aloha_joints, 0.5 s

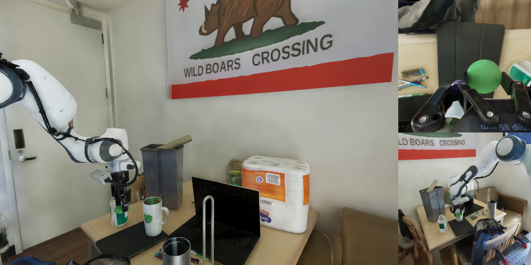R joints -2 28 20 -108 -15 133 26, 602 168 158, -1 -2 -100, 4 100 -2, 58. Camera 218 -619 569, 75 65 -11, 66 -75 -2
[-0.038, 0.482, 0.343, -1.891, -0.266, 2.317, 0.459, 0.66]

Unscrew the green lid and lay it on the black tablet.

[0.030, 0.604, 0.250, -1.932, -0.263, 2.507, 0.734, 0.21]
